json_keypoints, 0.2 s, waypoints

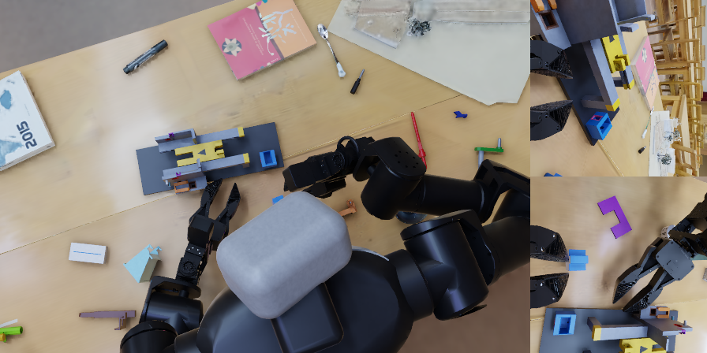R 236 -87 126, 2 50 -86, 100 -1 1, 13. L 316 38 42, 69 -59 -42, -65 -76 0, 28. Camera 96 24 1403, 15 -6 -99, -35 -94 0
{"right": {"points": [234.3, -147.9, 229.8, 219.5, -87.2, 126.0, 252.9, -87.6, 126.4]}, "left": {"points": [232.7, 108.7, 92.1, 300.5, 19.9, 42.2, 331.5, 56.4, 42.2]}}

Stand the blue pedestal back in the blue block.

{"right": {"points": [226.5, -145.8, 228.0, 210.5, -85.2, 124.4, 242.3, -85.3, 124.3]}, "left": {"points": [232.5, 108.6, 92.2, 299.5, 18.9, 42.2, 331.9, 57.1, 42.2]}}
